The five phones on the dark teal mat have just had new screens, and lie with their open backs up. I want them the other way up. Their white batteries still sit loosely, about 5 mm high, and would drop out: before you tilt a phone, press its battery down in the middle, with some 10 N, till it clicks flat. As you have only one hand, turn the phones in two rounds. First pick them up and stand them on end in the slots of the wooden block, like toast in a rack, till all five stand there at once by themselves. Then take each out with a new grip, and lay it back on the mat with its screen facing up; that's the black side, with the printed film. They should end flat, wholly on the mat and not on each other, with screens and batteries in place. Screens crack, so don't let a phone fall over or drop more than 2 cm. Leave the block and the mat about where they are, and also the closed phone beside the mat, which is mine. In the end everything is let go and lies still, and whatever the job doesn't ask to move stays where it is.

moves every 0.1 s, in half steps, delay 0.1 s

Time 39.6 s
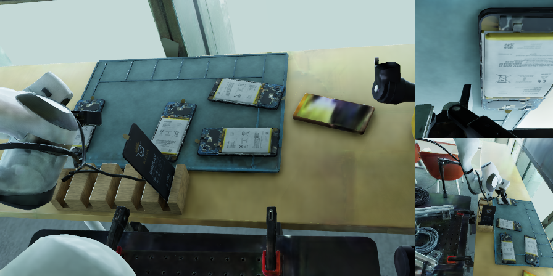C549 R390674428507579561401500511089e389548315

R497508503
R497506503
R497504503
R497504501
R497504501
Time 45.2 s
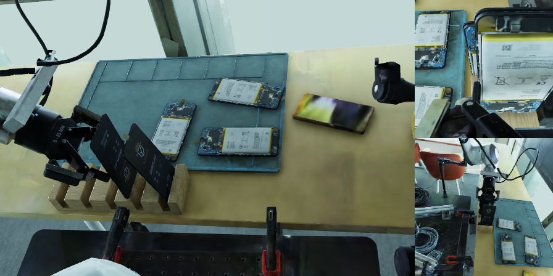C549 R429647373580558485482499402072e413516315

R520484516500492487490
R520484516502494488490
R520484516502496490490
R520484516502496490490
R520484516502496490490
R520484516502496490490
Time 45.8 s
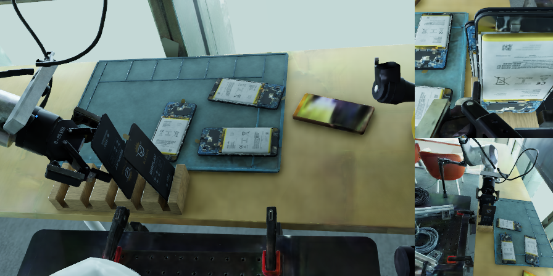C549 R429647374581556486484498401072e413517316

R516484514503496491490
R510486512502498494490
R505488508
R502492505
R499496502
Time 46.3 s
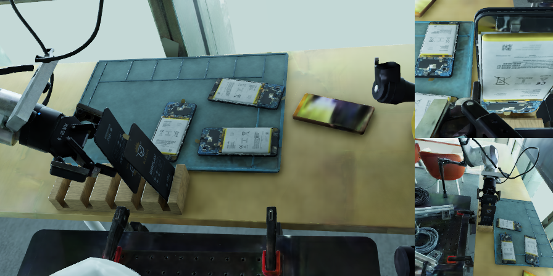C549 R431645375584553487486499401072e412518316

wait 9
R500510496
R500520494
R502530494
R502540494
R501538496
R500538500
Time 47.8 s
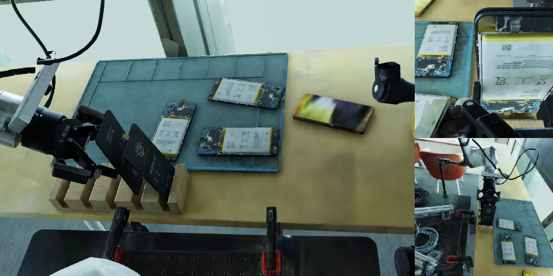C549 R432647375584552487486498401072e412519317

R499536504
R498534506
R499534508
R499532508
R498532510
